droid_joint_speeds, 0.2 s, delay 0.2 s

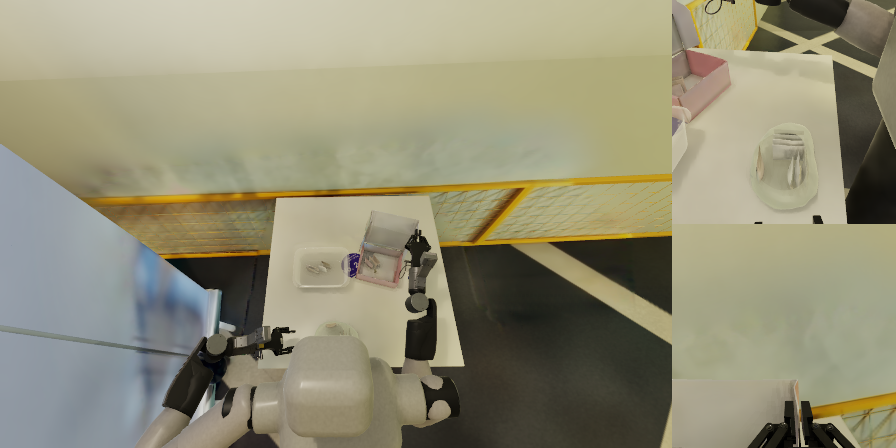R joints -10 4 10 -120 11 14 -5, 512 -317 289, 98 -17 10, -16 -98 -10, 5. L joints 70 57 -36 -132 -26 -1 -57, 182 158 144, 12 -82 -56, -99 -15 0, 45. Camera 39 -3 1227, 49 -1 -87, -5 -100 -1

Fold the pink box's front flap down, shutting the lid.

[-0.76, 0.12, -0.17, -0.29, 0.01, -0.49, -0.17, 0.95, 0.00, 0.00, 0.00, 0.00, 0.00, 0.00, 0.00, 0.37]
